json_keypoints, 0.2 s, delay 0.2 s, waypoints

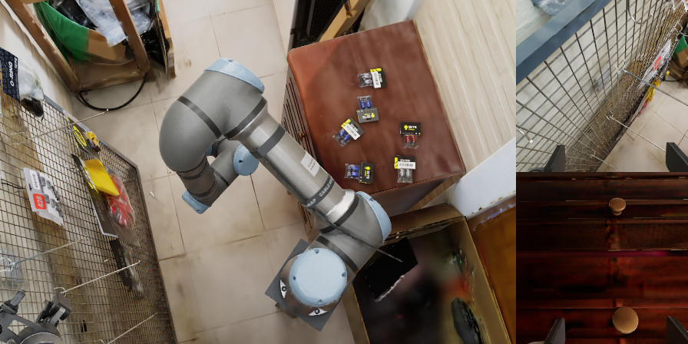R 281 -574 -96, -52 -57 -63, 74 -67 0, 88. L 374 143 613, 48 -2 -88, -2 -100 1, 87. Camera 42 -67 1764, 14 -20 -97, -83 -56 0
{"right": {"points": [343.1, -505.5, -19.8, 240.8, -538.2, -95.7, 320.6, -610.4, -95.9]}, "left": {"points": [316.0, 146.1, 717.8, 372.7, 89.9, 613.4, 374.8, 197.0, 611.9]}}

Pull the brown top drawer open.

{"right": {"points": [333.5, -529.0, -39.9, 232.2, -568.0, -110.7, 304.6, -633.4, -110.9]}}
